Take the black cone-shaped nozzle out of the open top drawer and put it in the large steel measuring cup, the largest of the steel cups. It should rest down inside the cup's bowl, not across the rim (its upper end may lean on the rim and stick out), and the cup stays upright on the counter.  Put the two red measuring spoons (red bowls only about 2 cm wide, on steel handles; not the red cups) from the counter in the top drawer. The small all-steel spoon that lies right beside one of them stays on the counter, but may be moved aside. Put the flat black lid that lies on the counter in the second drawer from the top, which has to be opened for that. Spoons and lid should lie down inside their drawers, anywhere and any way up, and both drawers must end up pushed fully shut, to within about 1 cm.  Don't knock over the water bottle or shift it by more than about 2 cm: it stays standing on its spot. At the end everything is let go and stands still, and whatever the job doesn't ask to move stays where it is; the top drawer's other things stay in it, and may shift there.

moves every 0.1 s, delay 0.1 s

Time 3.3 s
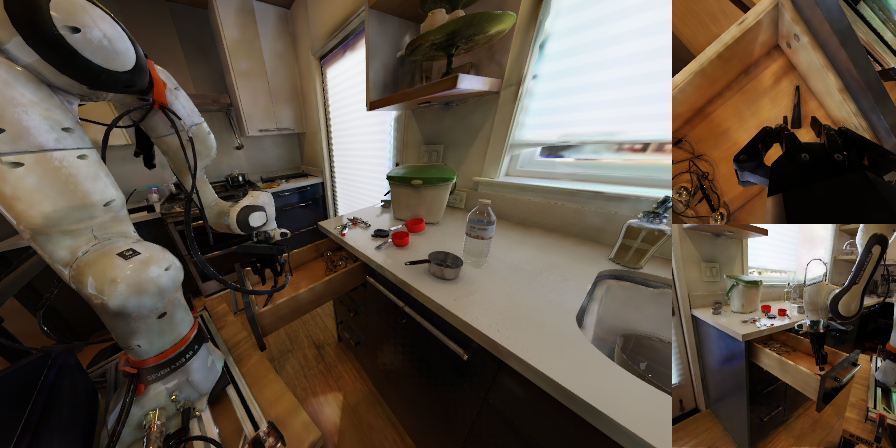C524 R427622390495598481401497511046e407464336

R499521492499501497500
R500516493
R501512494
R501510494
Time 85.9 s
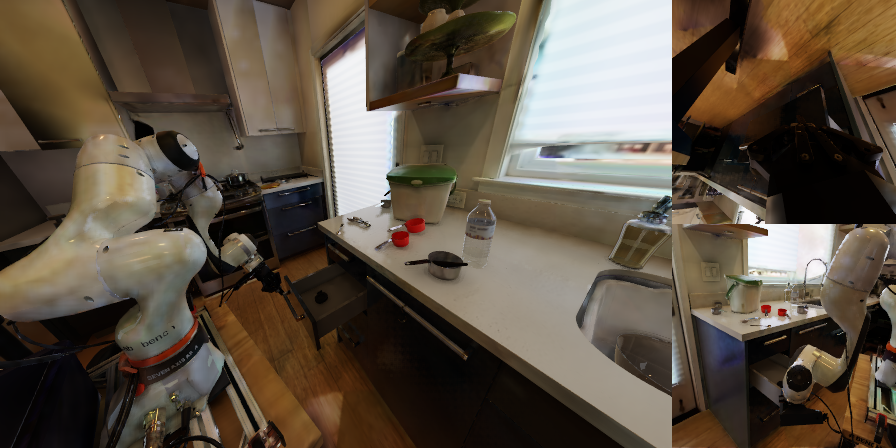C524 R425660419557580480520509597000e377502384

R528504518498493498500
R534504521497490496500
R545503526496488494500
R563503537496486492500
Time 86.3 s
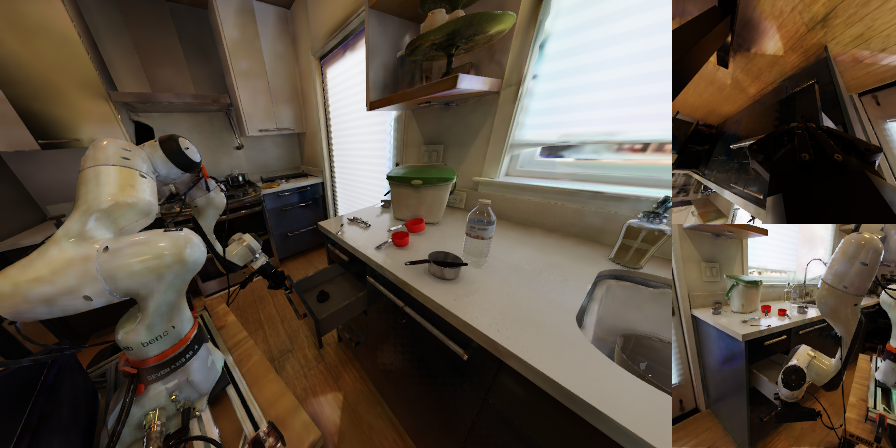C524 R431660423560578483517509598000e377505386

R577502546496485491500
R588502554496485491500
R595502558496486491500
R590502556496486491500
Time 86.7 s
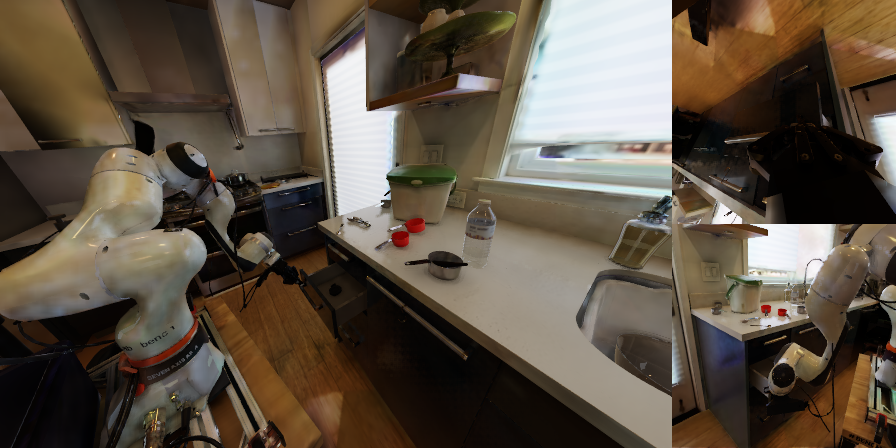C524 R448660434567574488508509599000e379512390

R583503552496486492500
R568504544496488493500
R556505536496491495500
R543506529496493497500
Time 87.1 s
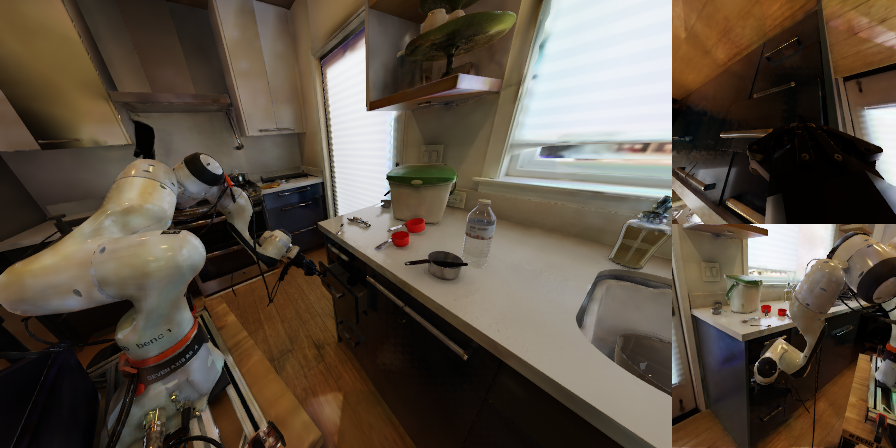C524 R470659447572569493500510600000e386521395

R536506524496494498500
R531505521497495499500
R529505519497496499500
R529505518497497500500
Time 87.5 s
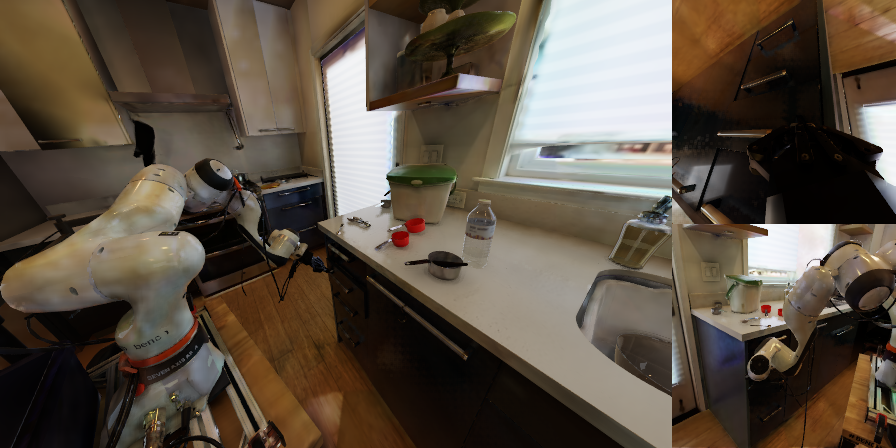C524 R479660453574567495497510599000e391525397

R528505517497497500500
R523505513497497500500
R500500500500500500500
hold
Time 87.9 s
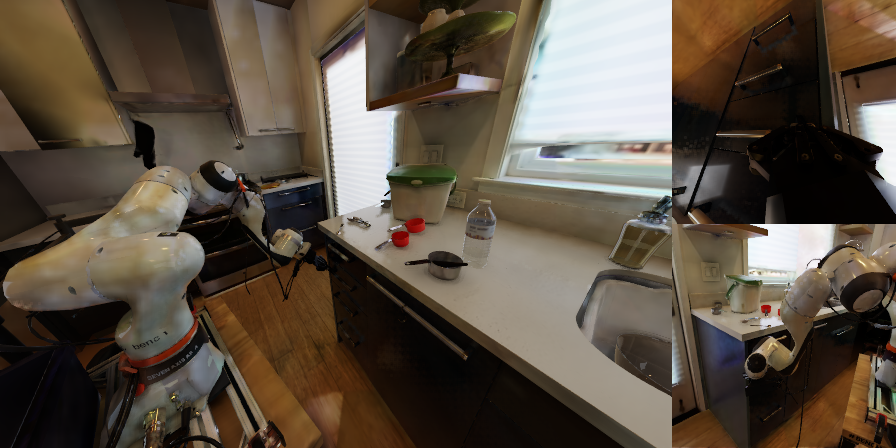C524 R482660455574567495497510599000e394527398

hold
hold
R501500498
R502500498
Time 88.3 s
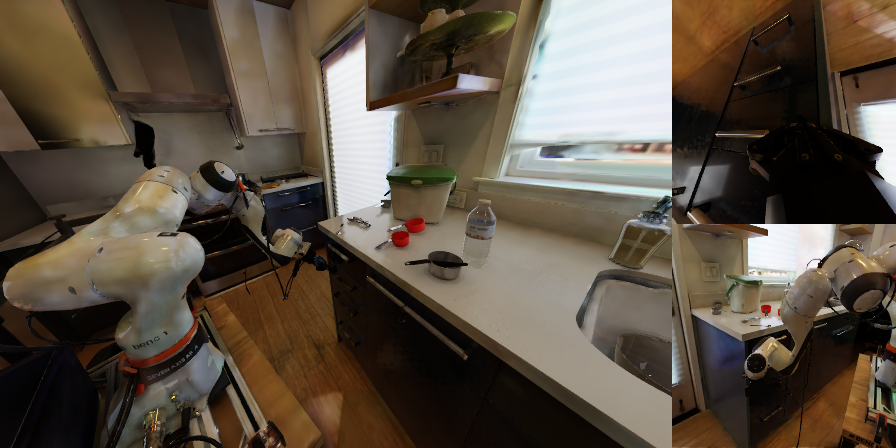C524 R481660456574567496497510599000e393526398

R502500498
R490496498
R479491499
R463482500
R450474498
R449470495499502500540
R453470491498502500540
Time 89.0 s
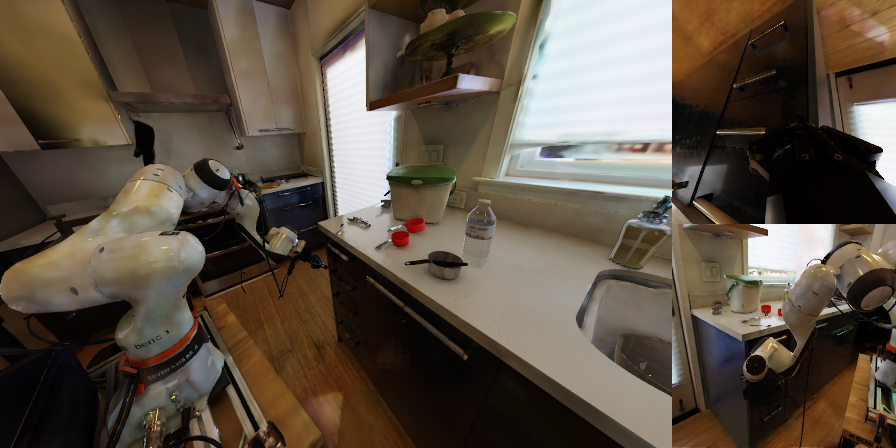C524 R473656459574567498495509599002e389524396

R464476488498503501540
R474482486498503501540
R481487486498503502540
R484490487498503501540
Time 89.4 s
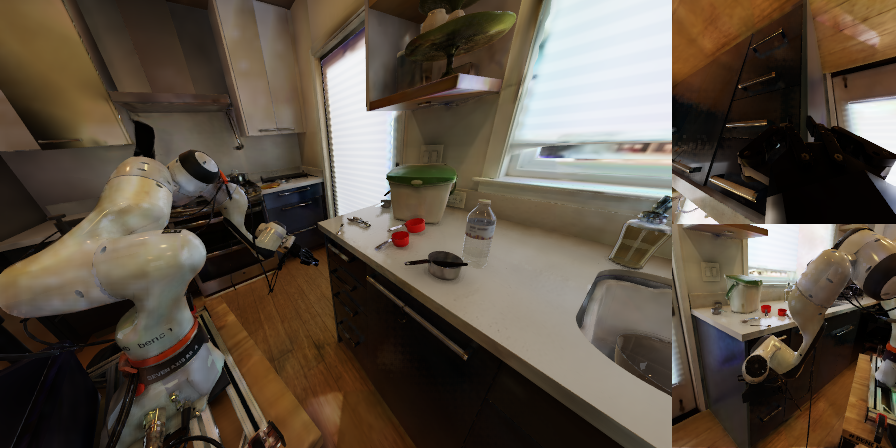C524 R463650460575566499494509599035e383517393

R488493488498503501540
R490494488498503501540
R492496489498502501531
R493497489498502501522
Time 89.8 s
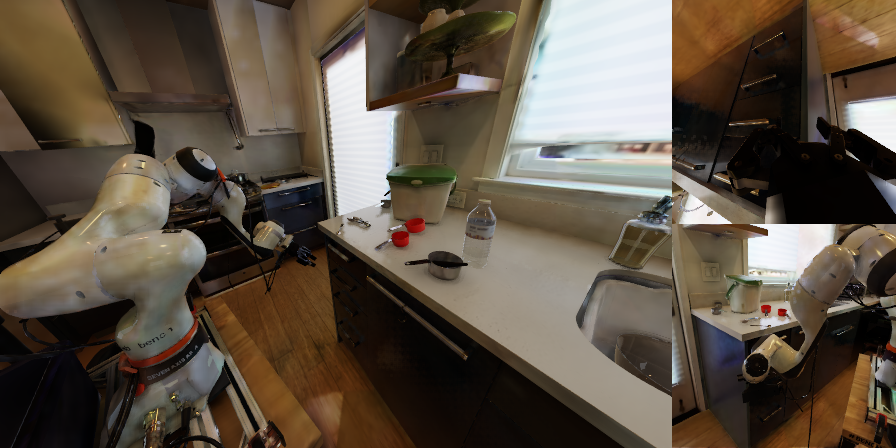C524 R461648459574567498495509599070e383515393

R494497490498502501513
R493497490498502501505
R494497492
R496497494
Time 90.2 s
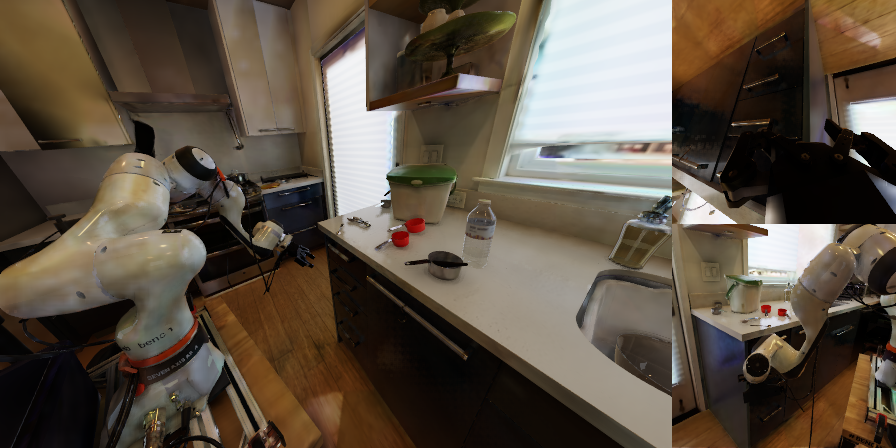C524 R460648457574567497496510599088e383514392

R498498497
hold
hold
R502502501
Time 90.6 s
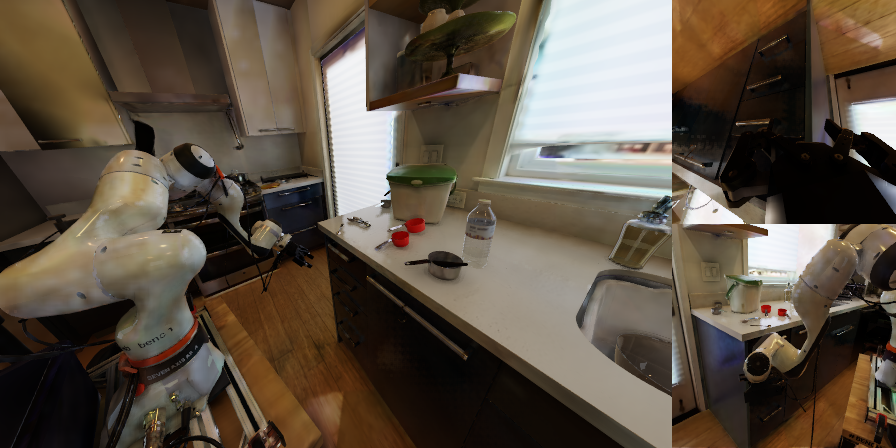C524 R459647456574567495497510599088e383513392

R502502501
R502502501
R501502502
R501502502
R501501502
R501501502
R501501503
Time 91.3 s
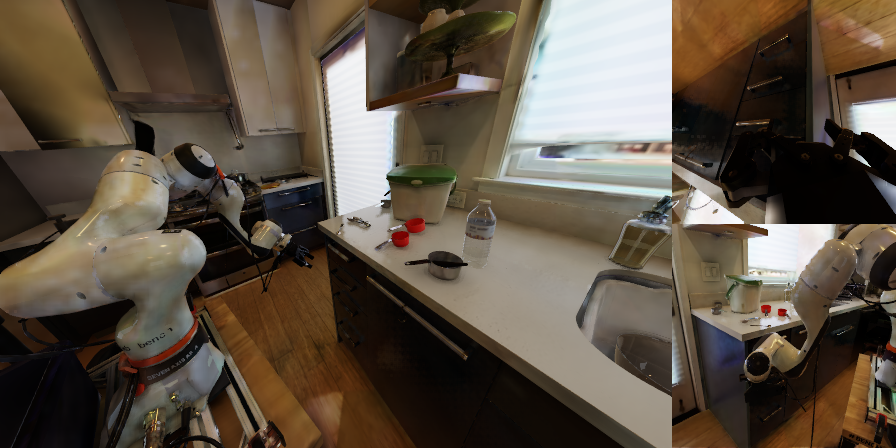C524 R459647456574567495497510599088e383512392

R500501503
R500501503
R500501503
R500501503
R501501502
